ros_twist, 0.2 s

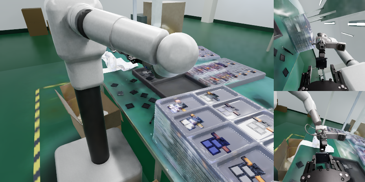R 269 5 238, 0 99 -13, 96 4 27, 39. L 277 55 231, 1 -100 8, -22 8 97, 55. Camera -110 -780 545, 38 76 -52, 89 -45 -1

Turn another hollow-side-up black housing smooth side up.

right_twist: {linear: {x: 0.002, y: 0.028, z: -0.003}, angular: {x: 0.16, y: 0.03, z: -0.01}}
right_gripper: {position: 0.029}
left_twist: {linear: {x: -0.017, y: -0.083, z: 0.007}, angular: {x: 0.01, y: -0.15, z: 0.01}}
left_gripper: {position: 0.055}
